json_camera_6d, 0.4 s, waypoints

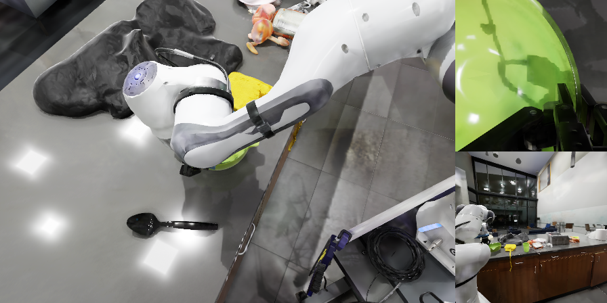R -60 34 765, 25 45 86, -33 87 -36, 6. Camera 746, -1 -51 -86
{"arm": {"position": [-0.060, 0.034, 0.765], "rotation": [0.911, 0.193, -0.364, -0.330, 0.872, -0.363], "gripper": 0.006}}

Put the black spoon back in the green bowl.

{"arm": {"position": [-0.059, 0.034, 0.766], "rotation": [0.910, 0.192, -0.368, -0.334, 0.867, -0.371], "gripper": 0.040}}
